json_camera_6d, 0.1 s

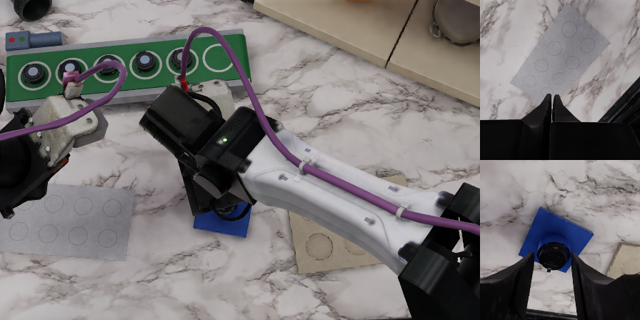R -24 46 841, -10 4 99, 96 -27 10, 43. L -244 34 753, 34 10 94, 56 78 -29, 0. Camera 853, 1 -35 -94
{"right": {"position": [-0.024, 0.046, 0.841], "rotation": [-0.275, -0.961, 0.012, 0.956, -0.273, 0.105], "gripper": 0.043}, "left": {"position": [-0.244, 0.034, 0.753], "rotation": [0.756, -0.621, -0.205, 0.560, 0.777, -0.289], "gripper": 0.000}}

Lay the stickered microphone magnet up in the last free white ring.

{"right": {"position": [-0.024, 0.046, 0.841], "rotation": [-0.275, -0.961, 0.012, 0.956, -0.273, 0.105], "gripper": 0.018}, "left": {"position": [-0.244, 0.034, 0.753], "rotation": [0.756, -0.621, -0.205, 0.560, 0.777, -0.289], "gripper": 0.040}}
